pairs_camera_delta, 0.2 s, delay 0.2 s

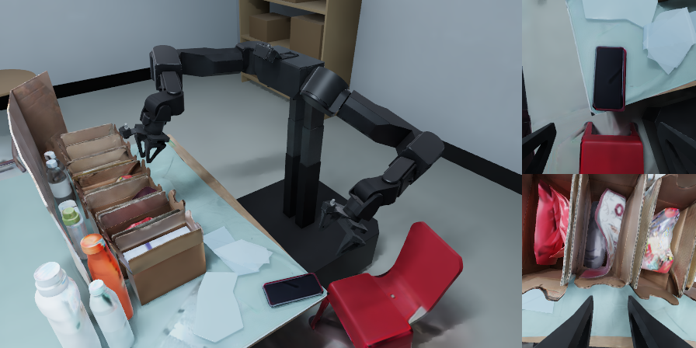R -361 -54 1137, -33 86 39, -70 -50 51, 33. L 195 184 1008, -54 79 30, -34 -53 78, 99. Base. Camera 893, 0 -83 -56

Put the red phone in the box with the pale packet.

R: position x=+0 y=+0 z=+0 grip=+1 | L: position x=+0 y=+0 z=+0 rotation rx=+0.1 ry=+0.1 rz=+0.1 | base forward=+19 left=-1 turn_left=+0.1
